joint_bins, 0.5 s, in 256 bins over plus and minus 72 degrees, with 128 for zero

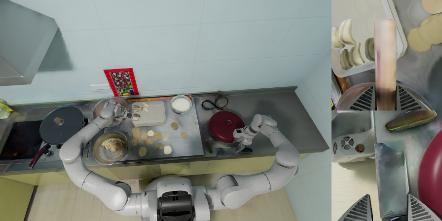R joints 91 -79 -169 -82 24 5 71, 372 -496 91, -11 21 -97, 99 -9 -13, 57. L joints -61 63 122 -100 -3 17 -54, 650 318 182, 42 -1 -91, -85 34 -40, 30. Camera -85 24 1330, 55 -2 -83, -6 -100 -2

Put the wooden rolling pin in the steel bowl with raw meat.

128 128 128 128 128 128 128 121 132 128 127 149 128 111 131 0
